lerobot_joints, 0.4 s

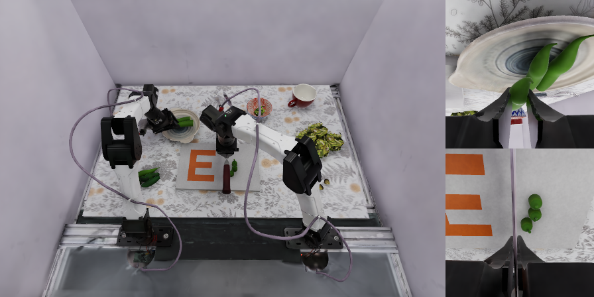R joints 49 118 107 -68 13 48, 286 9 117, 31 -1 -95, 0 -100 1, 2. L joints 0 125 99 -55 15 -111, 469 236 55, 16 -26 -95, 93 35 6, 16. Camera -198 2 934, 53 2 -85, 2 -100 -2
{"right_j1.pos": 49.0, "right_j2.pos": 118.0, "right_j3.pos": 107.2, "right_j4.pos": -67.6, "right_j5.pos": 13.4, "right_j6.pos": 48.1, "right_grip.pos": 2, "left_j1.pos": 0.4, "left_j2.pos": 125.1, "left_j3.pos": 99.2, "left_j4.pos": -55.0, "left_j5.pos": 15.1, "left_j6.pos": -110.6, "left_grip.pos": 17}

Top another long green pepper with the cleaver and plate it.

{"right_j1.pos": 49.0, "right_j2.pos": 118.3, "right_j3.pos": 107.1, "right_j4.pos": -67.6, "right_j5.pos": 13.4, "right_j6.pos": 48.3, "right_grip.pos": 0, "left_j1.pos": 0.5, "left_j2.pos": 126.6, "left_j3.pos": 98.8, "left_j4.pos": -53.4, "left_j5.pos": 14.2, "left_j6.pos": -110.4, "left_grip.pos": 0}
